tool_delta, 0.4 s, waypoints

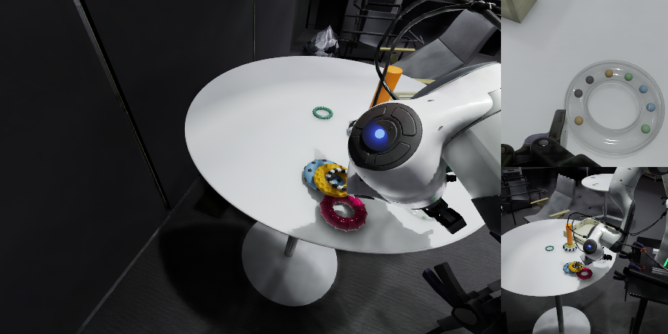R 352 391 284, 65 70 28, 40 0 -92, 88. Camera 439, 1 72 69, 100 -1 0

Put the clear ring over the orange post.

R497492555501500499500
